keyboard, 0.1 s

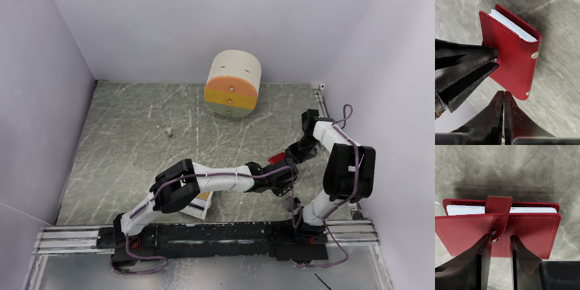R 327 887 453, -1 100 1, 44 2 -90, 19. L 277 850 396, 61 72 33, -63 70 -34, 0. Camera 938, 4 86 51, 100 -4 0

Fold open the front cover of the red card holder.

R> f1 x19 L> d3 f1 w2
